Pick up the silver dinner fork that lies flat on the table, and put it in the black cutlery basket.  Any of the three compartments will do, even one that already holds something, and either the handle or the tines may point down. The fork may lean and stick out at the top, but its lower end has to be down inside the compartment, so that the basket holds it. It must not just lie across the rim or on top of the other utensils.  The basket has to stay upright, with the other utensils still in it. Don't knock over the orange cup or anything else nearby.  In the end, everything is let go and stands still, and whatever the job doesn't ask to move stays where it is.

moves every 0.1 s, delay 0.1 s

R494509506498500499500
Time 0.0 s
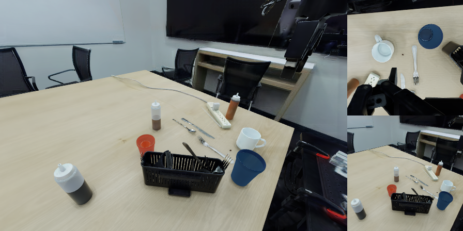C535 R573525325507600495424502436088e670423277

R489519512497500497500
R482529519495499496500
R476535525494499495500
R472538530493498495500
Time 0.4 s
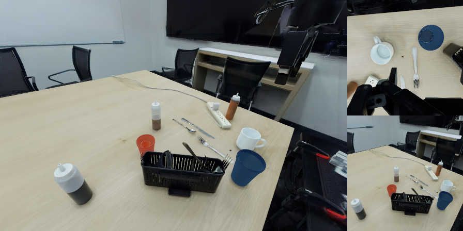C535 R571531326510599492423503436088e665423281

R477528526495498496500
R476528527495498496494
R476528528495498496494
R474531530495497495495
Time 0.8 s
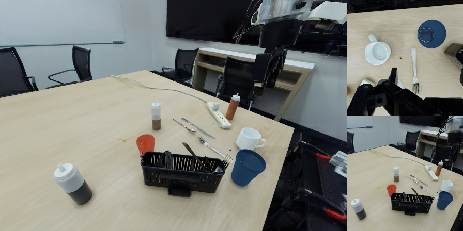C535 R565540332515598485423502436082e652423291

R479524526497497496500
R478527527496497496500
R477529527496497496500
R476532530495497495500
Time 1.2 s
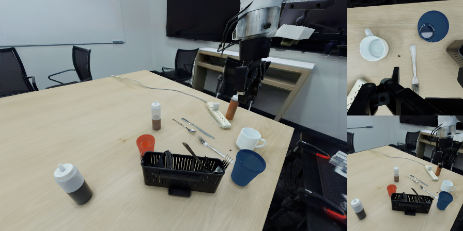C535 R560549337518596481424501435082e640427300

R481524525496498496500
R481527525495498495495
R481528526495497494495
R480531528494497493500
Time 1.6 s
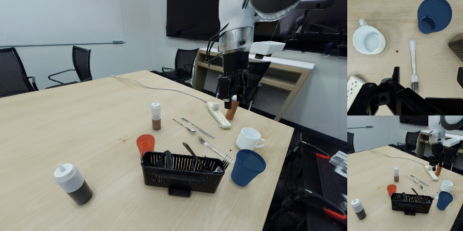C535 R554559343522594476425501434077e629433309

R484524523495497495500
R483527524495497495500
R483529525494497494500
R481533527494497493500
